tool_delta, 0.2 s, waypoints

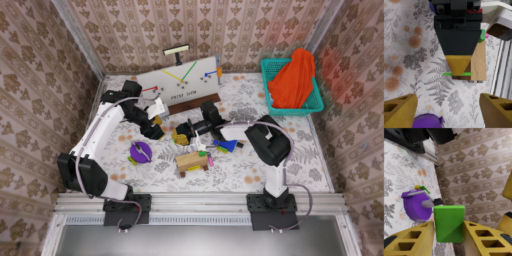R -90 795 401, -93 14 -34, -23 -95 21, 27. L -142 731 414, 60 80 1, 32 -23 -92, 61. Camera 949, -2 87 49, 100 3 0

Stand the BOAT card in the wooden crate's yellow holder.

R501498501500500500490 L488512525495496499501
